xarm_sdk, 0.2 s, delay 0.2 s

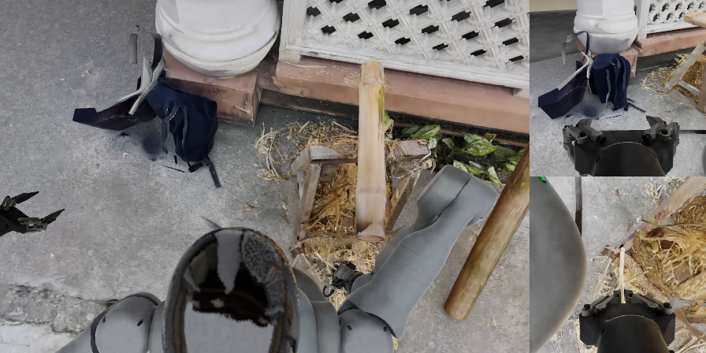R 200 -273 211, 34 13 -93, 81 -55 22, 6. L 297 581 512, 70 -39 -60, -48 -88 1, 97. Camera 28 -25 1428, 38 1 -92, 5 -100 1
right.set_servo_cartesian([199.8, -272.7, 210.5, 166.9, -17.0, 59.5])
right.set_gripper_position(51)
left.set_servo_cartesian([296.7, 580.9, 511.6, 179.1, -53.0, -27.9])
left.set_gripper_position(850)

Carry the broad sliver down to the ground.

right.set_servo_cartesian([188.3, -322.5, 165.5, 166.8, -17.4, 58.0])
right.set_gripper_position(0)
